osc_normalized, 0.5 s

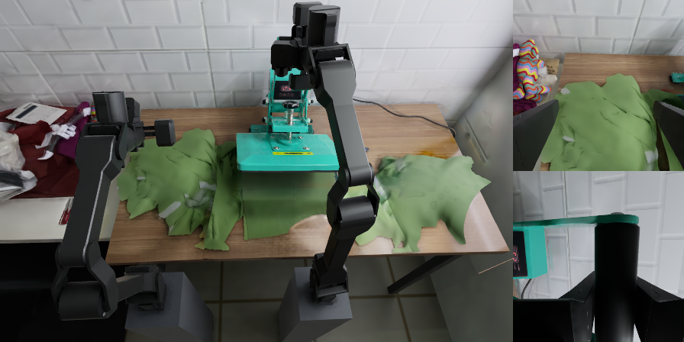R 492 -164 444, 94 13 -31, 32 -1 95, 22. L 353 229 293, 78 0 -63, 0 -100 1, 86. Camera -182 -36 895, 55 -3 -83, -4 -100 0

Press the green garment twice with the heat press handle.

[-0.078, 0.005, -0.058, 0.000, 0.000, 0.000, 0.55, 0.000, 0.000, 0.000, 0.000, 0.000, 0.000, -1.00]
